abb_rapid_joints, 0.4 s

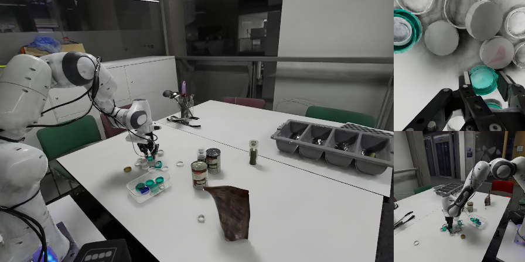R joints 29 41 -4 -105 5 146 0, 579 261 15, 0 -1 -100, -36 93 -1, 39. Camera 29 -668 628, 65 64 -41, 68 -73 -6
MoveAbsJ [28.7,40.8,-4.3,-105.3,5.3,146.2,0.5], vmax, fine, tool0;
g_MoveTo 38.7;

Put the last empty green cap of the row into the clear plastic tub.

MoveAbsJ [28.8,35.9,-4.7,-107.6,4.9,143.7,0.5], vmax, fine, tool0;
g_MoveTo 0.1;
